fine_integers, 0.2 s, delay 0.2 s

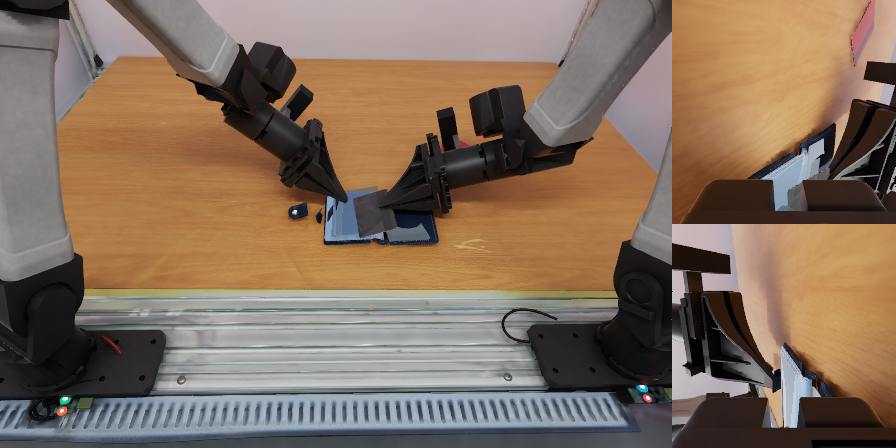R 226 -63 34, 7 94 -35, -4 -34 -94, 0. L 247 3 31, -7 -77 -63, 2 -63 78, 0. Camera -196 31 425, 70 -3 -71, -3 -100 2
22605,-6327,3409,-19216,890,-392,0,24741,314,3109,22513,-146,-944,0

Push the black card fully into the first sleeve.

23337,-6414,3604,-19265,1479,-1293,0,24724,585,2844,22860,-137,-703,26
